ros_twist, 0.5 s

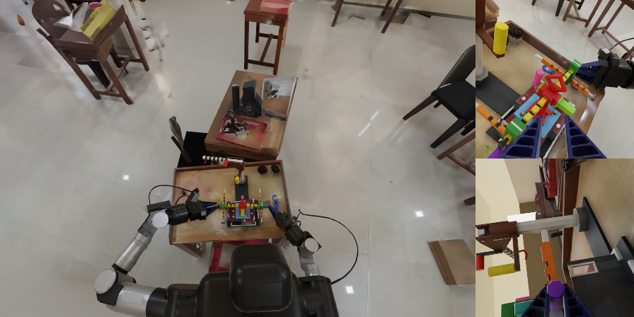R 426 -154 121, 86 48 -13, -15 0 -99, 14. L 400 130 283, 35 -86 -38, -80 -48 36, 22. Camera 51 19 1338, 50 -1 -87, -4 -100 -2

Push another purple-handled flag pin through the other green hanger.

right_twist: {linear: {x: -0.001, y: 0.000, z: -0.001}, angular: {x: 0.00, y: -0.26, z: -0.01}}
right_gripper: {position: 0.000}
left_twist: {linear: {x: 0.000, y: 0.000, z: 0.000}, angular: {x: 0.00, y: 0.00, z: 0.00}}
left_gripper: {position: 0.023}
